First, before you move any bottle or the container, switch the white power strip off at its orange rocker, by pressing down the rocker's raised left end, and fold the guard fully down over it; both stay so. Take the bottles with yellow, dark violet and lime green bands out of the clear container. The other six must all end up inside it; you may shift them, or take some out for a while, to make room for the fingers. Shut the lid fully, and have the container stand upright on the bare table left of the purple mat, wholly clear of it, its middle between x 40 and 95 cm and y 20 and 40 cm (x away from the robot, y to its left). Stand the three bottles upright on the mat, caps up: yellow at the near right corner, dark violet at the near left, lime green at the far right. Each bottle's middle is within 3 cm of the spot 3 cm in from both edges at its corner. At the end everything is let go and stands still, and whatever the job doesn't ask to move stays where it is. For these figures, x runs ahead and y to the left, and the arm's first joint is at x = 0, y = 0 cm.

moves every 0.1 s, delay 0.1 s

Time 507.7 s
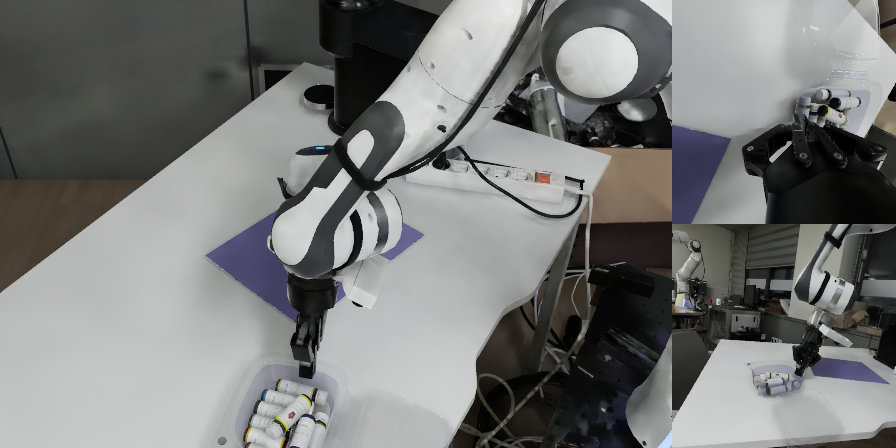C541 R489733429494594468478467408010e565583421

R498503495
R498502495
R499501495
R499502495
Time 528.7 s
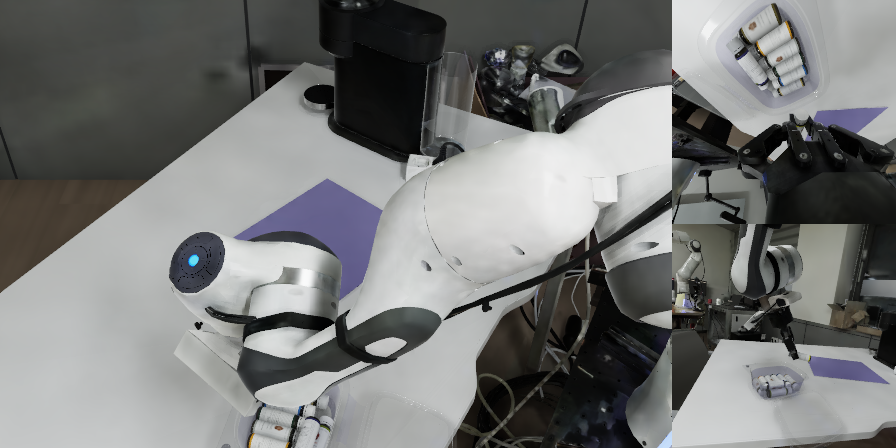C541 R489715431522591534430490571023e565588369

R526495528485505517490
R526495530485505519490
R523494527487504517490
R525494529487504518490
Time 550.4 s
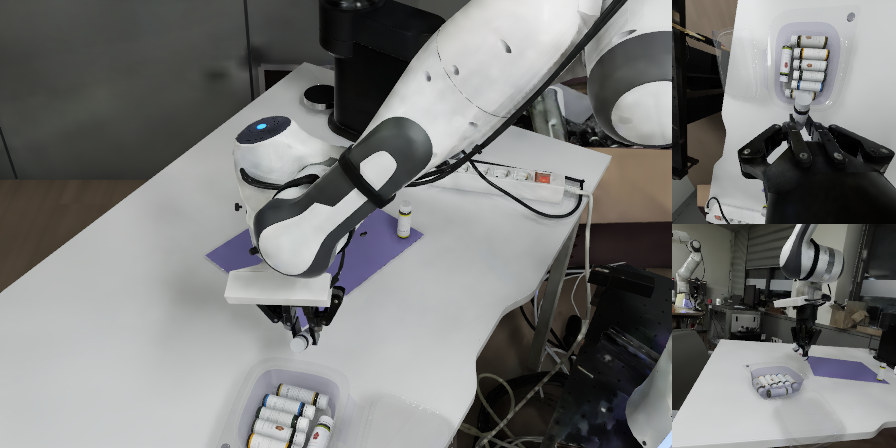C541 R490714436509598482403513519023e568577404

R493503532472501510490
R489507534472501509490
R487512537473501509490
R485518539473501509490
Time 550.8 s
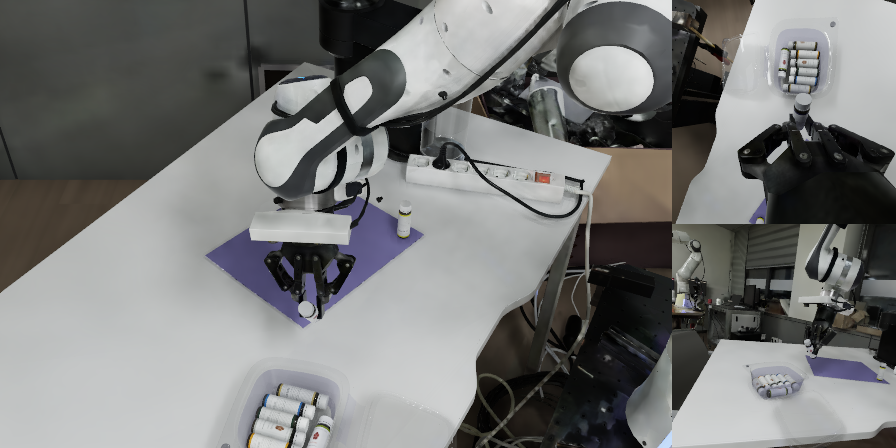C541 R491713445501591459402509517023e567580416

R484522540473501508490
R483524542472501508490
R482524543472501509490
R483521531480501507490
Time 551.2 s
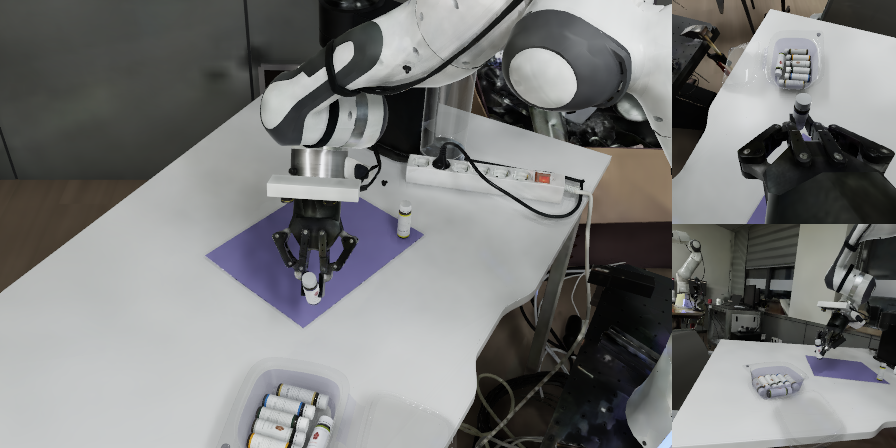C541 R491717460493575435401504516023e562593433

R483521531480501507490
R483519529479501506490
R483515522483501505490
R485523519487501504490
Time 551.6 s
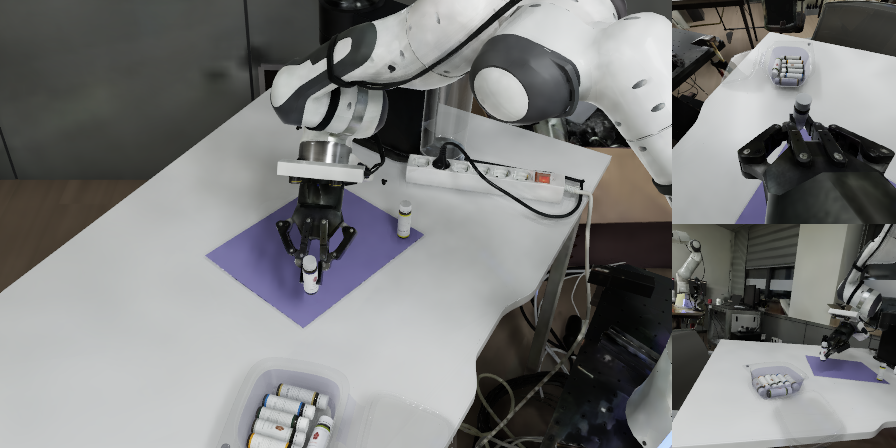C541 R490720467489564424401502516023e560605445

R487528512491501503490
R487529505493500502490
R488524502494500501490
R490521500495500501490
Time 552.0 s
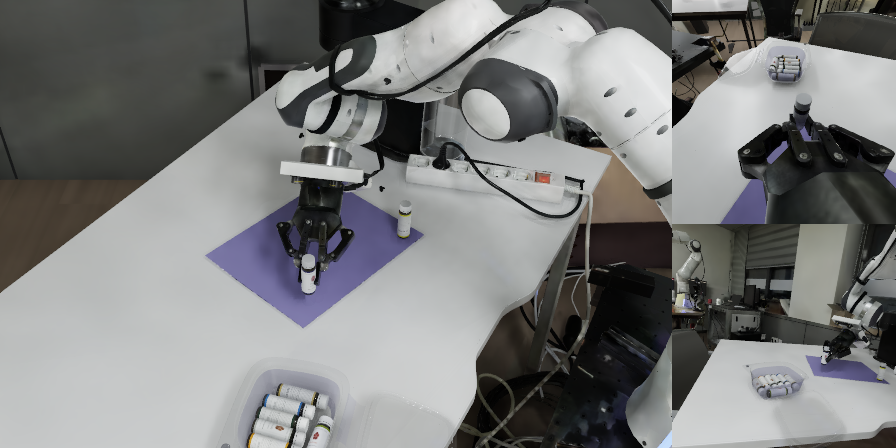C541 R488727471488559420401501516023e560616452

R491517500496501501490
R493515500497502501490
R494514500497502500490
R494513500497502500490
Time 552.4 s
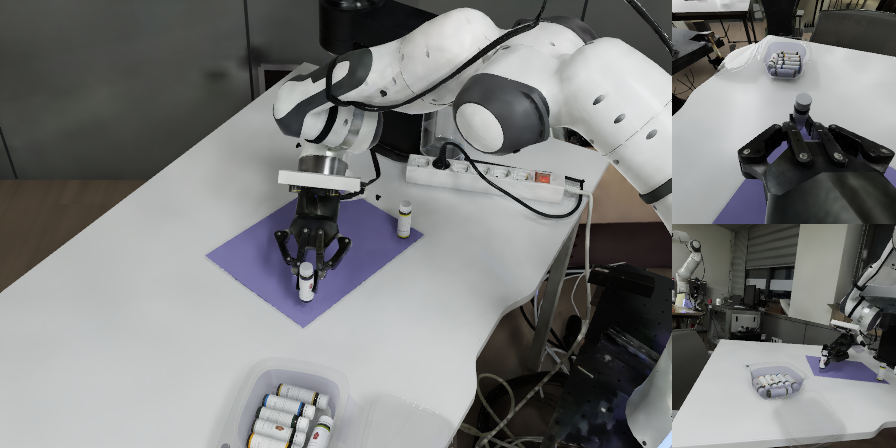C541 R488731471488558419401501515023e559620453

R494513499497502500490
R494514499497502501490
R494513499497502501490
R494511499498502501490
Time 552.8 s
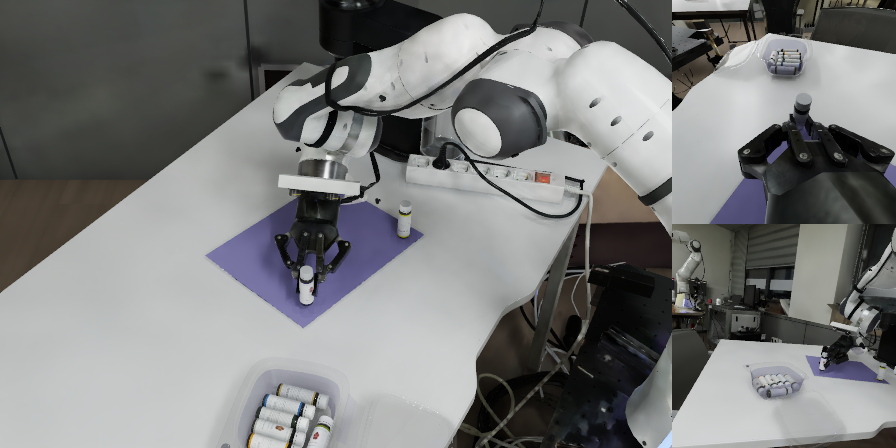C541 R488733471488558419401501515023e559621453

R494509499498502500490
R494507499
R494506499498502500490
R494506499498502500490
R494507499498502500490
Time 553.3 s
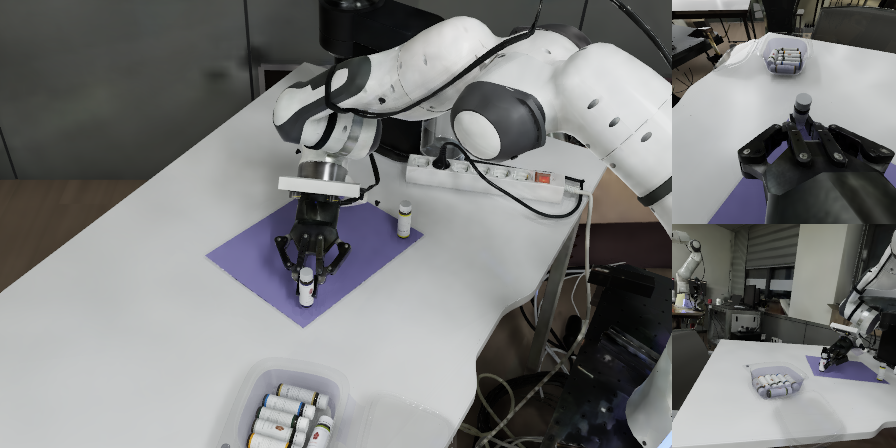C541 R488733471488558419401501515023e559623453

R495506499
R497505499
R498502500
hold
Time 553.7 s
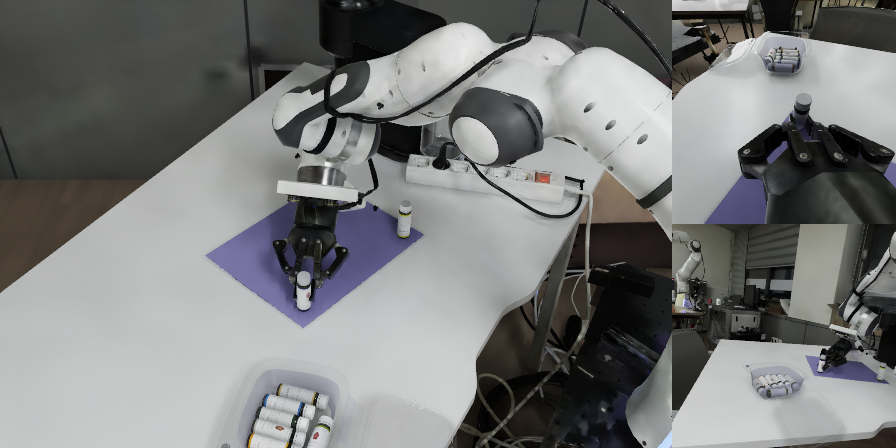C541 R487736471487557419401500516023e559625454

R500497500
R500496500
R500497499
R501498499
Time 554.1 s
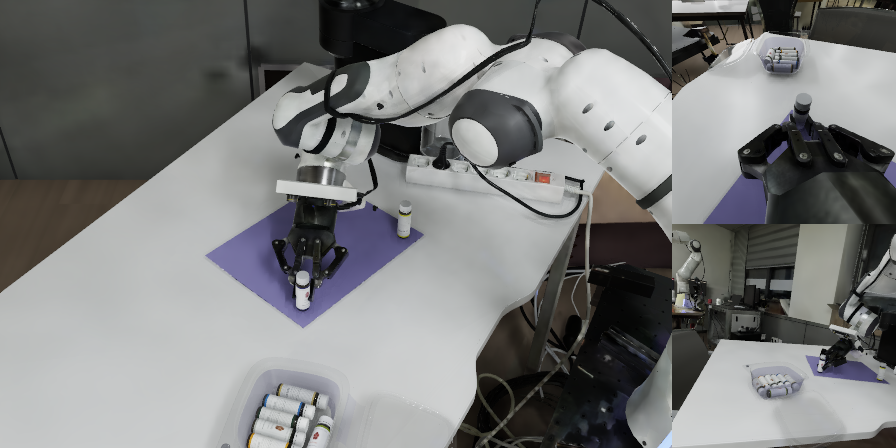C541 R486735471487556418401501517023e559625454

R501499499
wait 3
R501500499
R501501499
R501502499
R501504499
R501505499
R502506499
R502506499500500500537
R502506499500500500537
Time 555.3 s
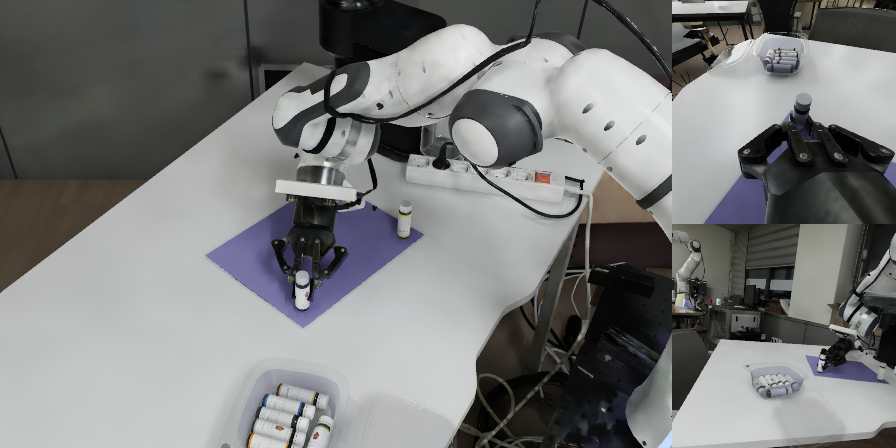C541 R486735471487556418401501517023e559625454

R501505500500500500537
R501505500500500500528
R501505500500500500519
R500504500500500500510
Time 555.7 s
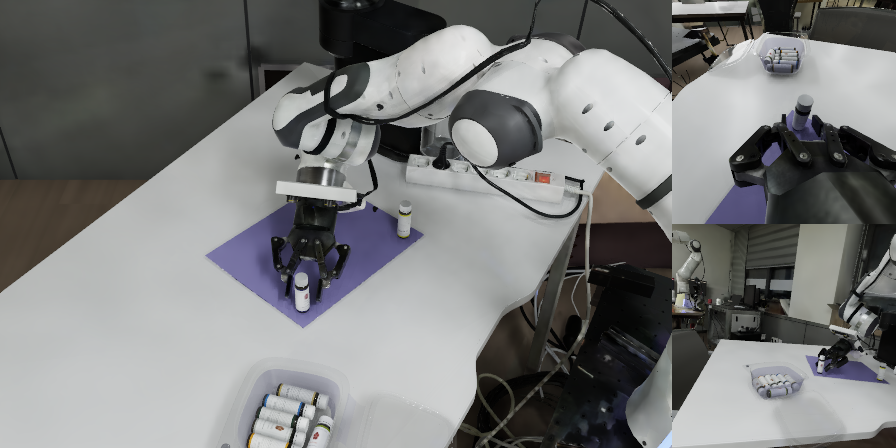C541 R486736470487556418401501517059e559626454

R500503501
R499501501
R499500502
R498500502
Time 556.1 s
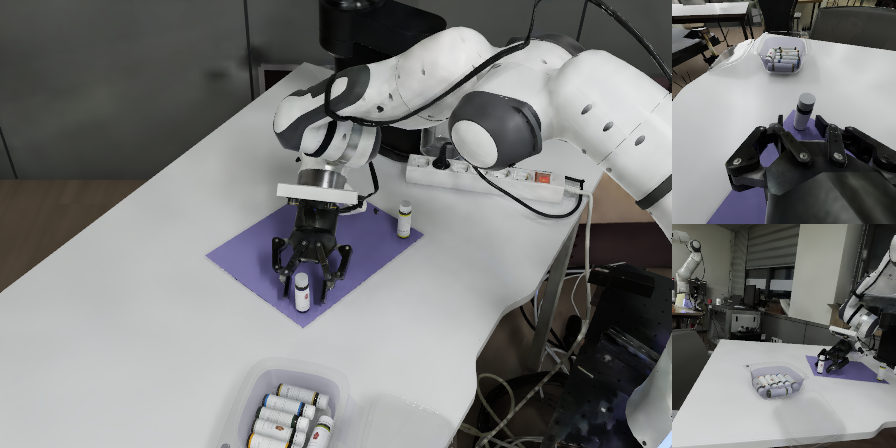C541 R487736470487556418401501517060e559626454

R498500502
R498500502
R499501501
hold
R501494508
R503487516
R505475525
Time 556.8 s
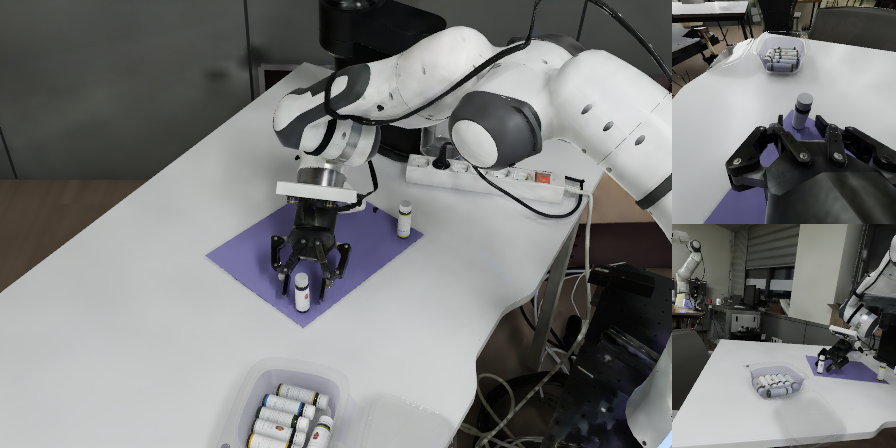C541 R486735472486556419402500517060e560626455

R509464531500498500500
R510449524502490500500
R510437516504483500500
R506442494507478501500
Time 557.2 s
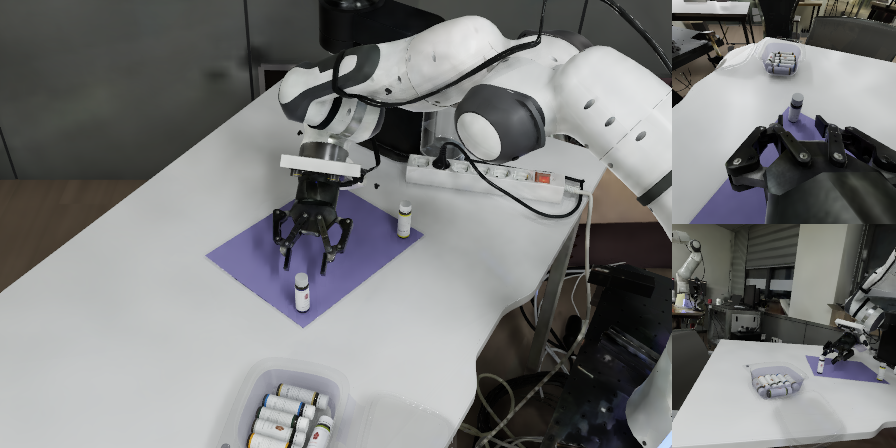C541 R487721481490557418401497510060e561624456

R503452476509474502500
R502471459509473502500
R504486449508473502500
R507495455506478501500
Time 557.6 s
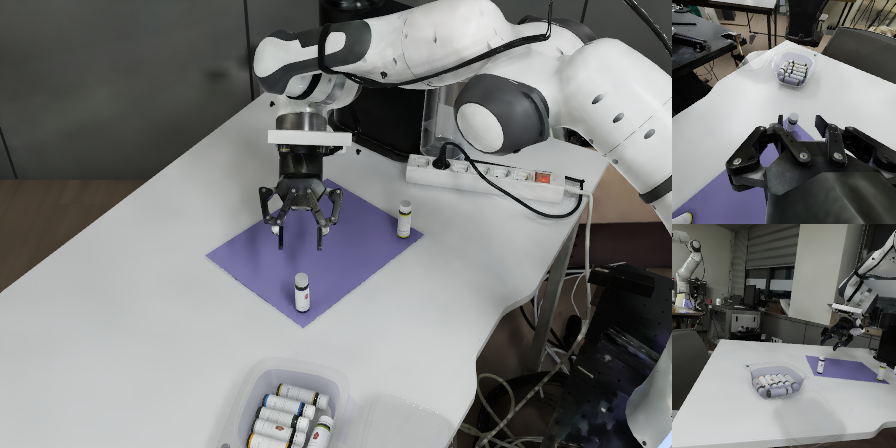C541 R485712473505563423401494488060e559619452

R510498456505479502500
R511499458506479503500
R511498466506482503500
R509497462507481503500
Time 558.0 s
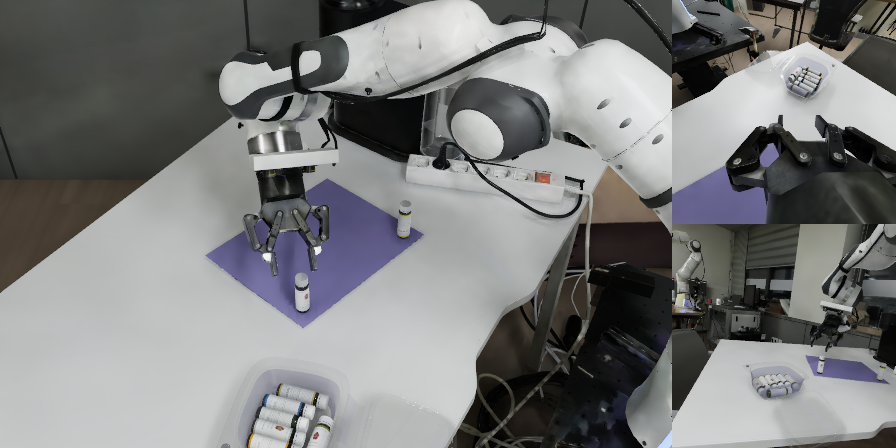C541 R484714459521567429406493466060e554614443

R509497459507479504500
R509496466506482504500
R509498463507480504500
R510500462507478504500
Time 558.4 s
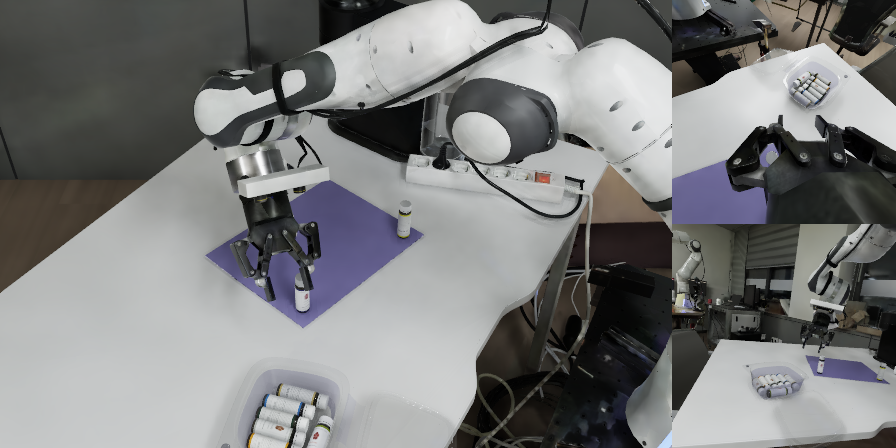C541 R483715448531572437415492449060e551610435

R511500471506482503500
R510502468507480504460
R510504466507478505460
R509506462508475505460
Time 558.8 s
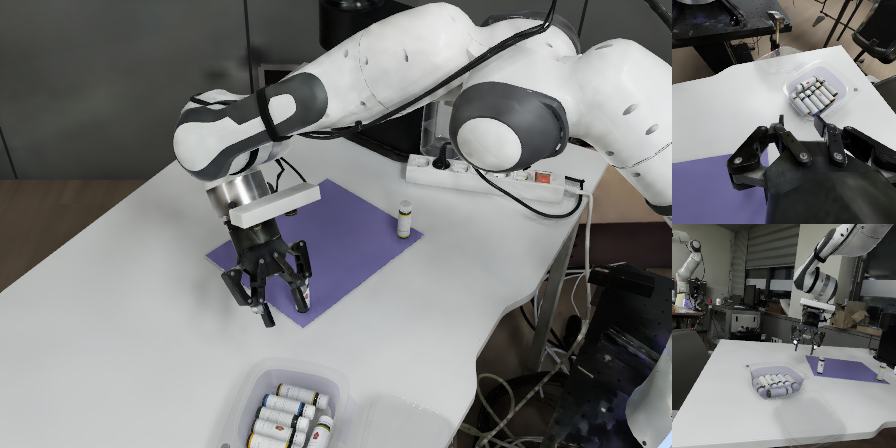C541 R482717438539576449427492433043e549607427

R509507458508472505470
R509508458509471505479
R509507461508473505489
R510504474506479504500
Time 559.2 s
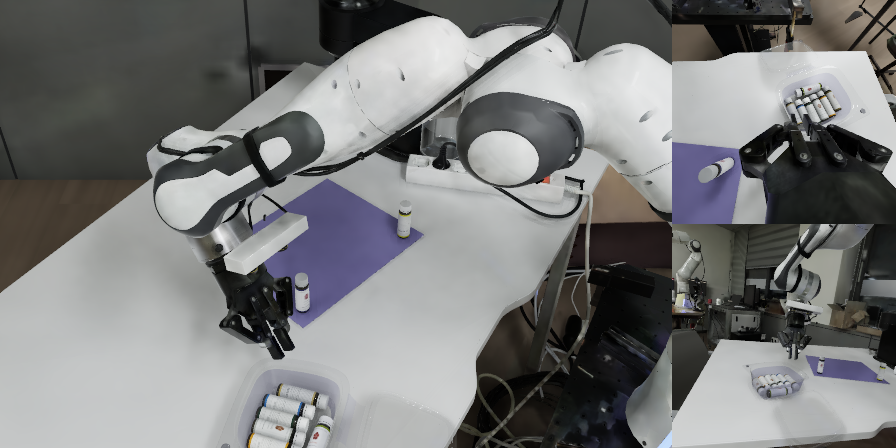C541 R481721425546581464445495417017e548605419

R511501480505482504500
R511500487504484504500
R511499489504486503500
R510499489504487503500
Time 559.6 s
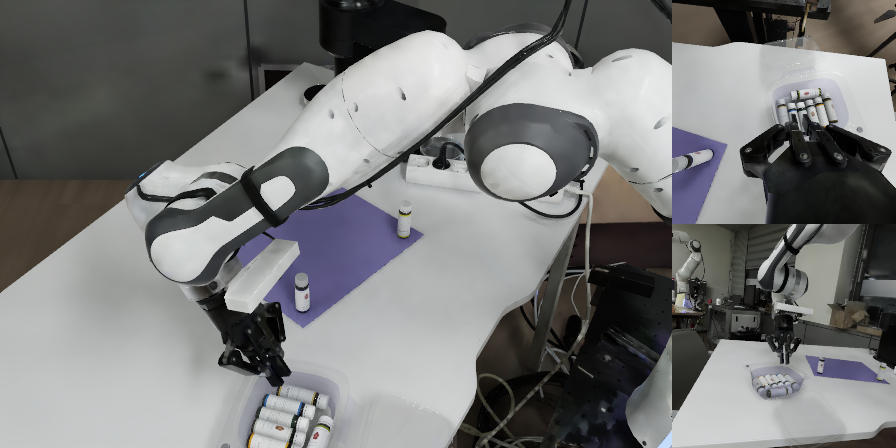C541 R481723419548584475458497409017e547603412

R510498490504488502500
R509497491503489502500
R509497493503490502500
R509497494503491502500
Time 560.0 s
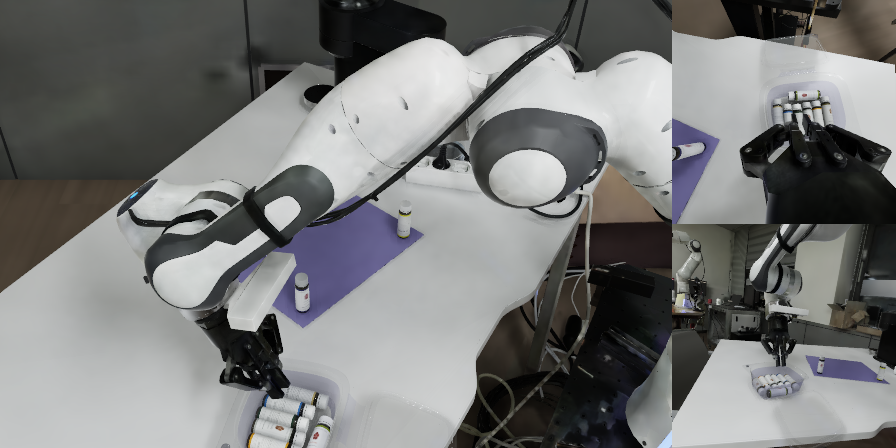C541 R481725414549585482466499406017e547602409

R509497495503491502500
R509496495502492501500
R510495498502493501500
R509494500501495501500
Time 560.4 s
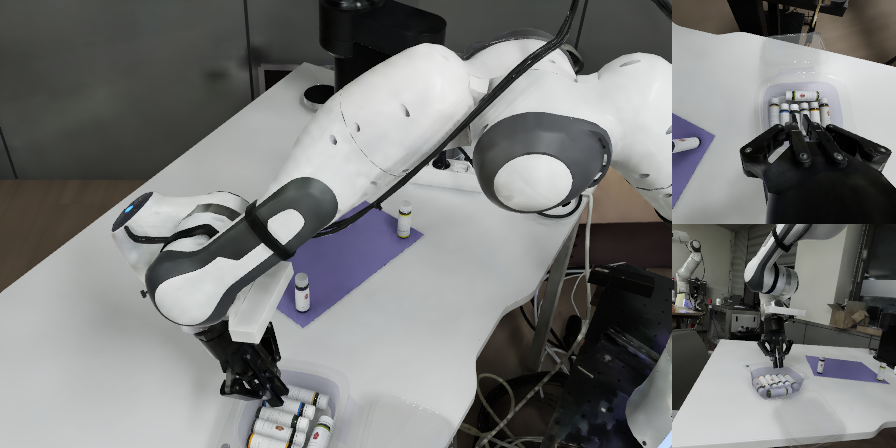C541 R481726412549586485471500404017e547602407

R509494502501496501500
R509493503501496501500
R509493503501497501500
R510493503501497501500
R510494502
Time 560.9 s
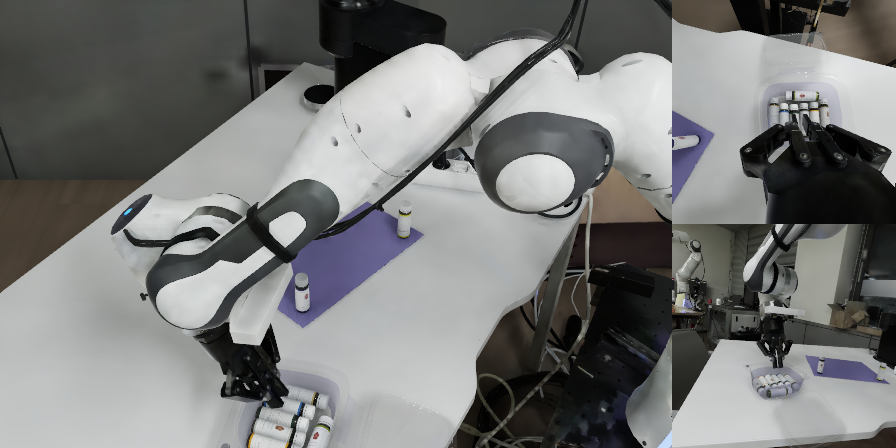C541 R481725413548586486472500404017e548601407

R509496501
R506499500
R503501501
R501502501
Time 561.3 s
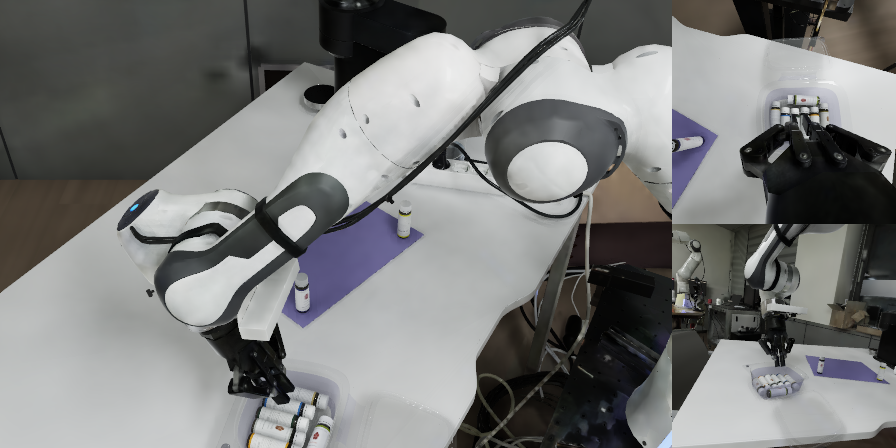C541 R483723412548586487474500404017e549598406

R499503502
R498502502
R497501502
R497501501
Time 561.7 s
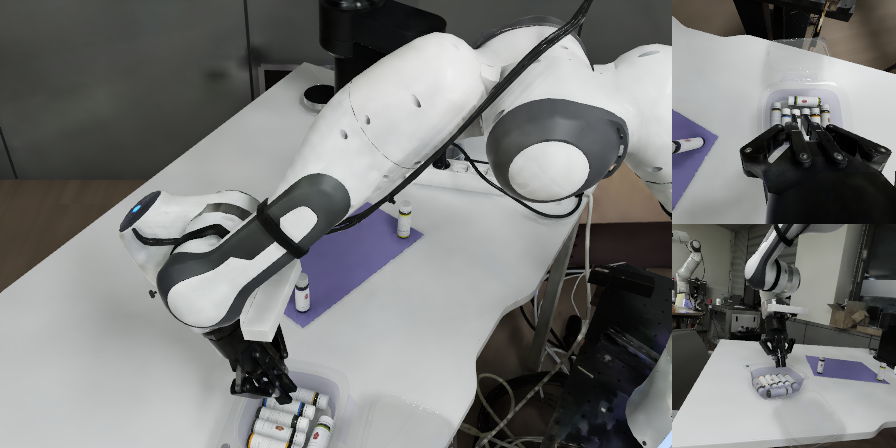C541 R484724413549586487474501404017e549598406

R497501500
R497501499
R497501499
R497501500
R498502500
R498502500
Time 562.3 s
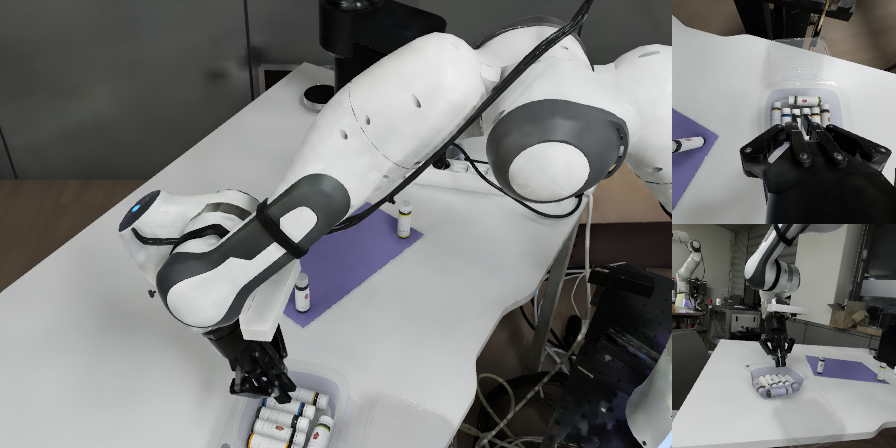C541 R483724413548587487474501403017e549598406

R499502500
R499502500
hold
hold
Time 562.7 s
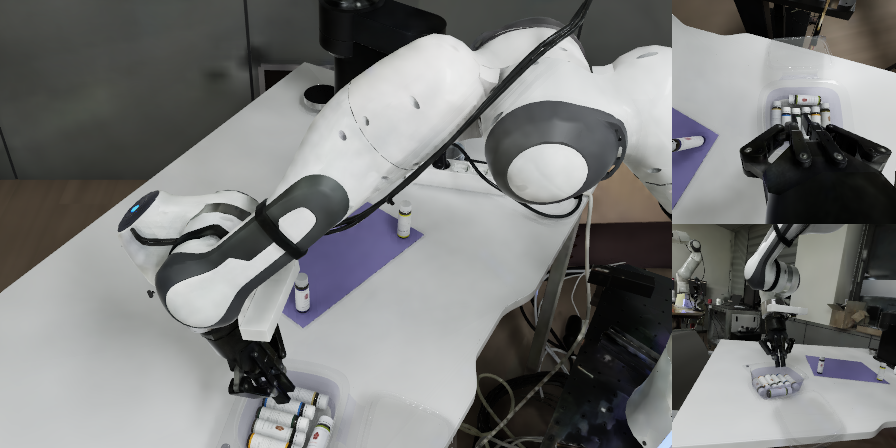C541 R483724413548587488474501403017e549599406

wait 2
R501499499
R501499499
R505505498
R509511496
R514520494
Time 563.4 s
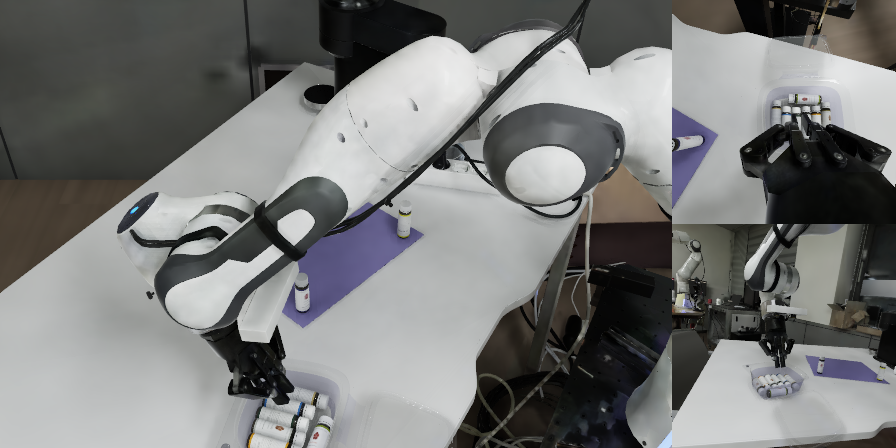C541 R483725413549586488474501403017e549599406

R516525492500502500500
R514523492
R510520492
R507517493
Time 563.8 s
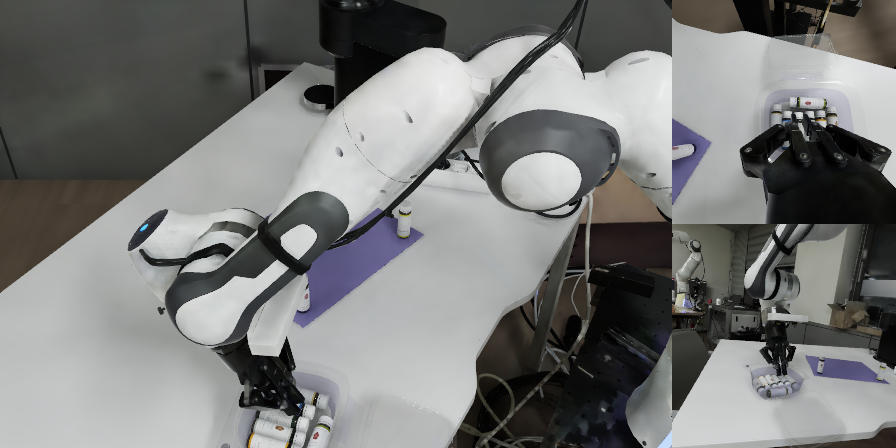C541 R487731412550586488474502403017e548601406

R504512494
R503508494
R502504494
R501502494
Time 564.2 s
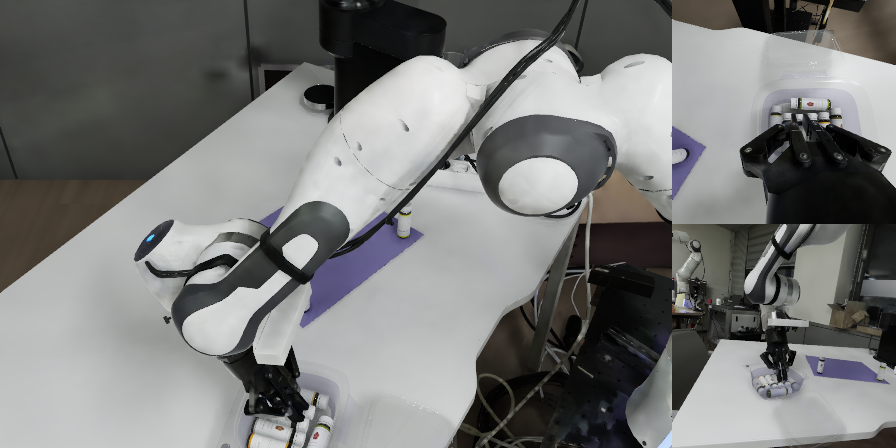C541 R488734412550586488474502404017e547602406

R501502494
R501502494
R502501495
R502501496
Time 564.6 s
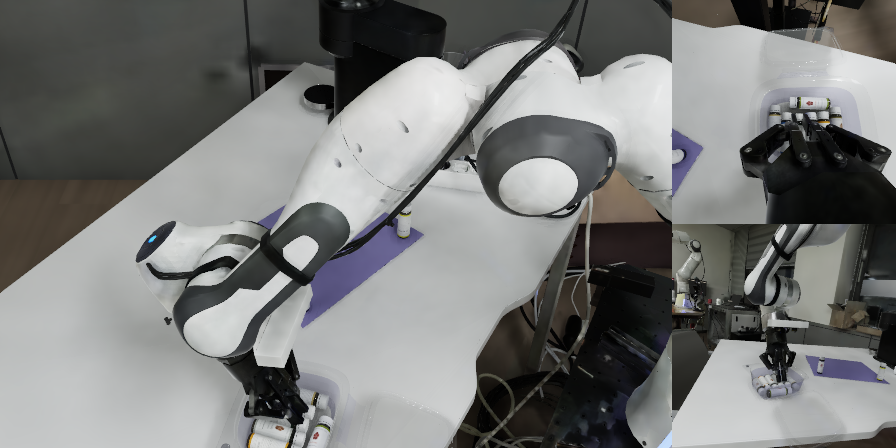C541 R488735412549586487473501404017e547602406

R502501498
R502503499
R502506499
R502506499
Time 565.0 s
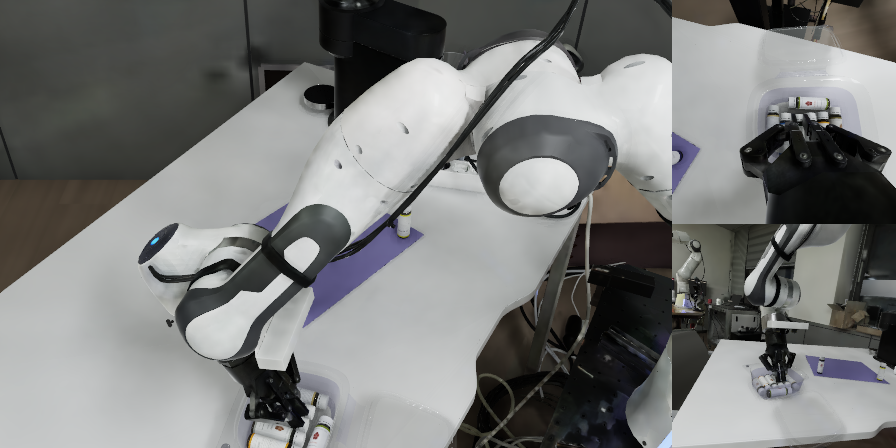C541 R488736411548587487473501404017e548601406

R502509499
R502512499
R502512499
R502514499
R502516499
R502516499
R502516499
R502516499
R502516499
R502516499
R502516499
R502516499
R502516499
R502516499
R502516499
R502516499
R502516499
R502516499
R502513499
R502510499
R503505499
R504499498
R504497498
R505494498
R505494498
R504495499
R502495499
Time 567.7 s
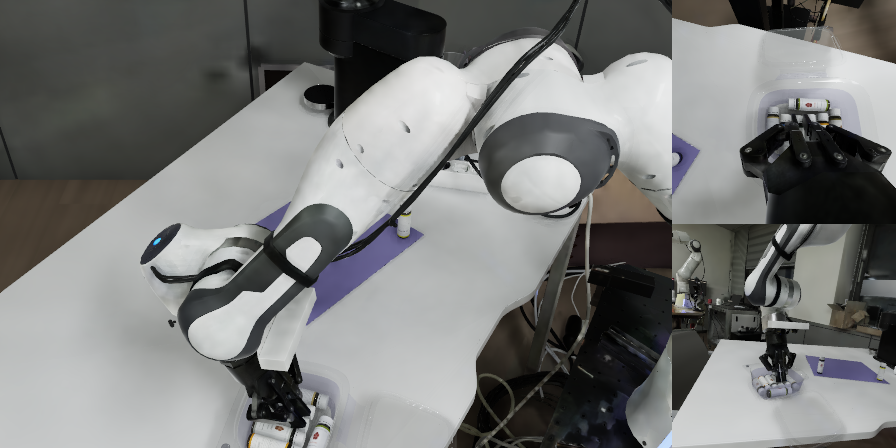C541 R489735411549586487473501404017e548601405

R501495499
R501495499
R501495499
R501495500
R501497500
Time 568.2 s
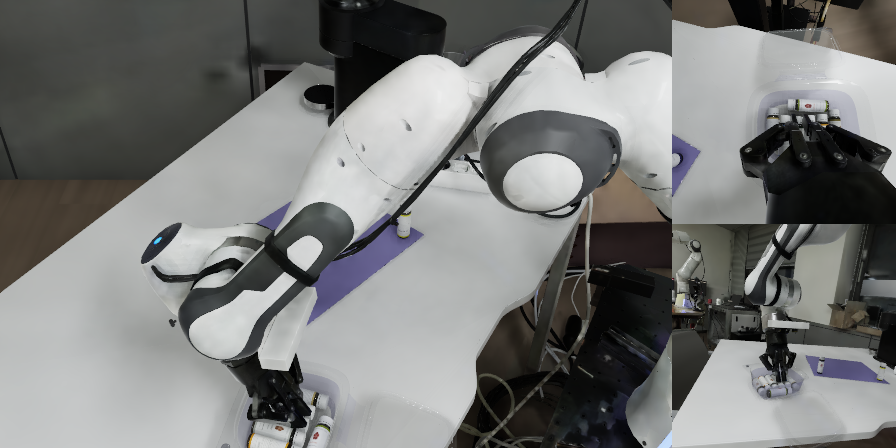C541 R489734411548586487472501404017e548600405

hold
hold
hold
hold
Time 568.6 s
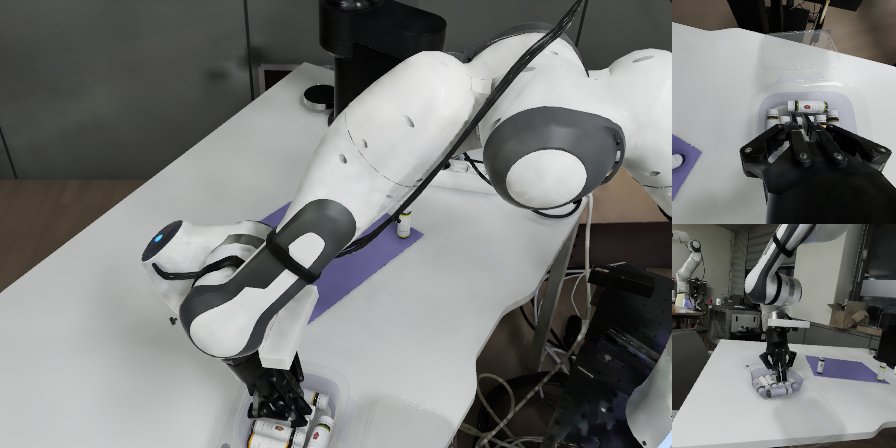C541 R489734410548586486472501404017e548600406

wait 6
R499502501
R499504501
R499508501
R499511502
R499511502
R499513502
R499513502
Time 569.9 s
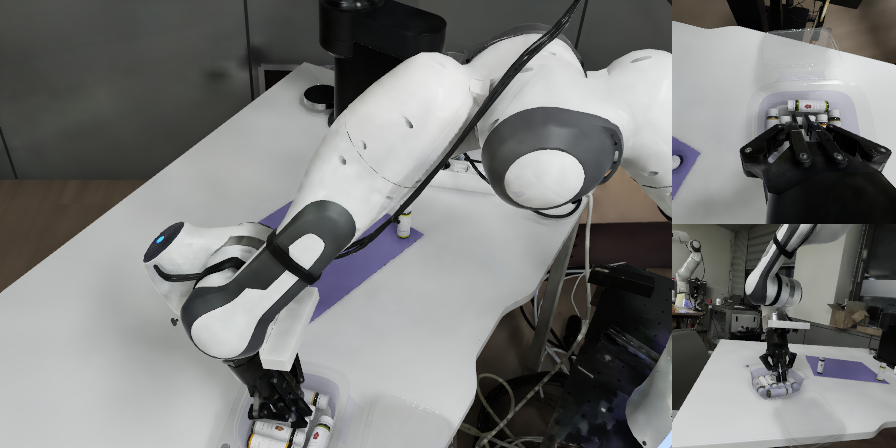C541 R489736411548587486472501404017e548600406

R498512501
R498512501
R498514501
R498514501
R497514501
R497514501
R497514501
R497513501
R497513501
R497513501
R497513501
R497513501
R497513501
R497513501
R497513501
R497513501
R496514501500499500517
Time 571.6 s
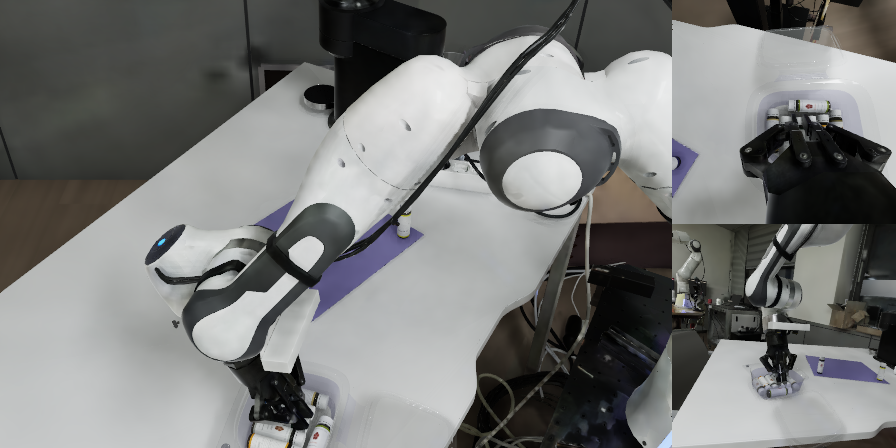C541 R489736411548587486472501404018e548600406

R495514501500499500517
R495514501500499500515
R496516504500499500506
R496516503500499500490
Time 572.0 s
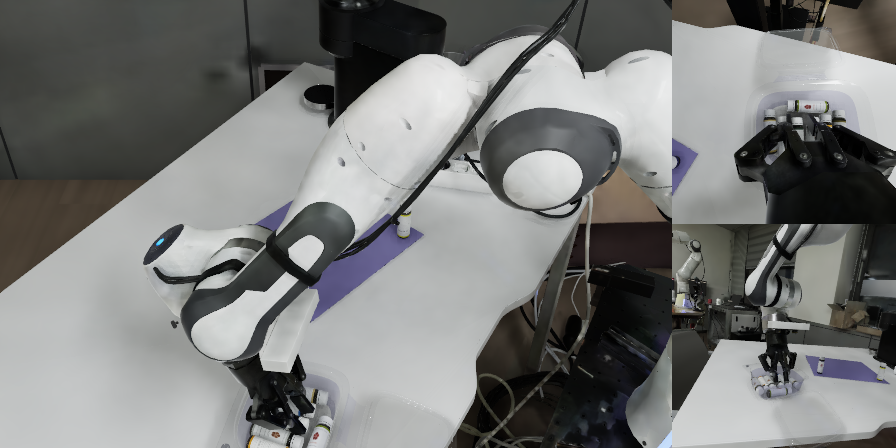C541 R489736410548586486472500404034e548600406

R496516503500499500490
R496516503500499500492
R495515502
R494514501
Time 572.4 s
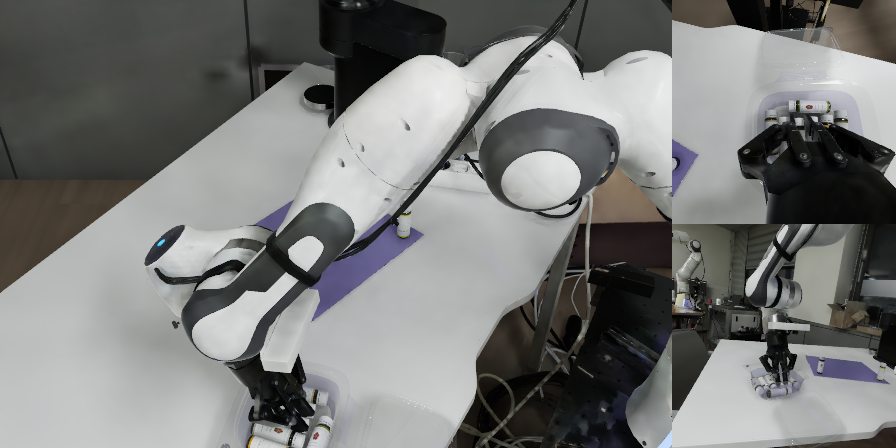C541 R490736411549586486472500404024e548601406

R494514501
R494514501500499500476
R495514501500499500476
R495514501500499500479
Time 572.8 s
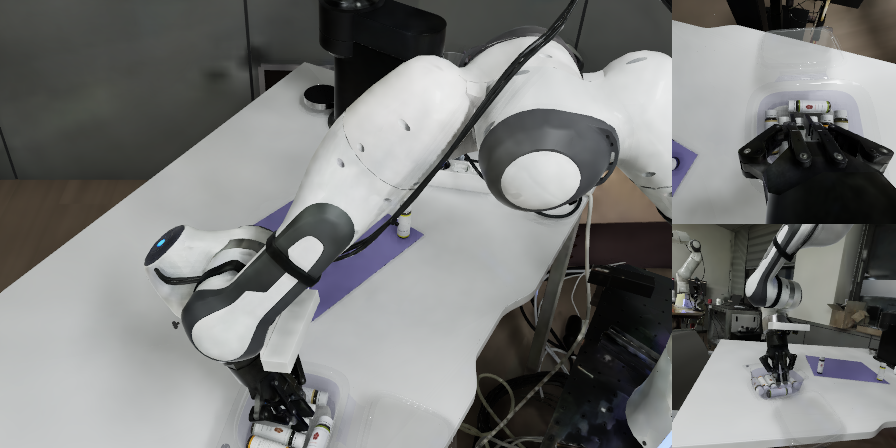C541 R490737411549586486472500404018e548601406

R495513501500499501483
R495513501500499501483
R495513501500499501483
R495513501
R495513501
R495513501
R495513501
R496508501
R497503501
R498495500
R499487500
R499480500
R498474500
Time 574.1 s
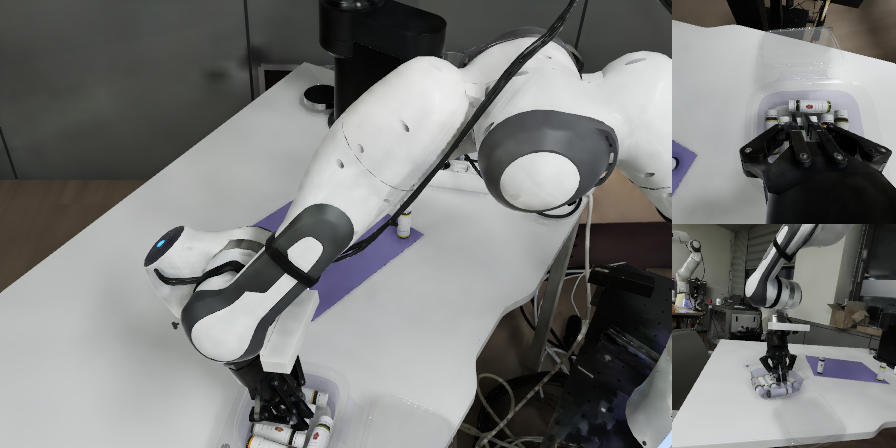C541 R489736411549586486472500404018e548601406

R498474500
R500476500
R502480500
R504483500
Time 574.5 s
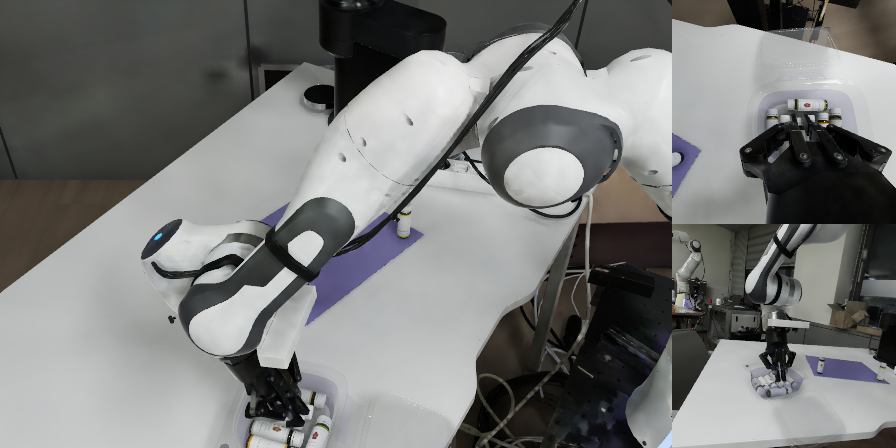C541 R488734411547587486472500404018e548600406

R505484500
R506485500
R506485500
R506488500
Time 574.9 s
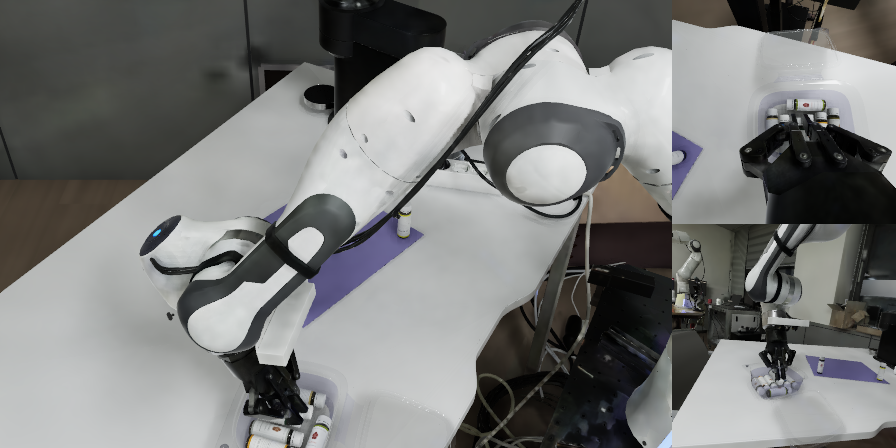C541 R488732411547587486472500404018e549599406

R506493501
R505498501
R503501501
R501503501
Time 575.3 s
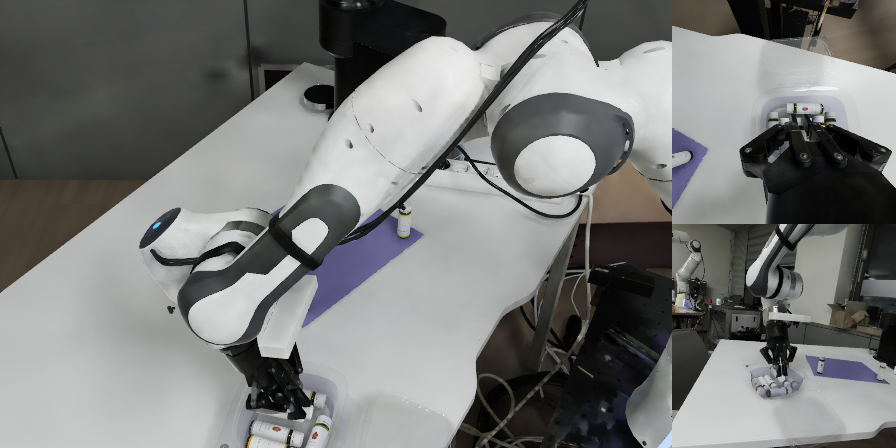C541 R489729410548586486472500404018e550597406

R500503501
R498502501
R498502501
R498502501
R498502501
R498502501
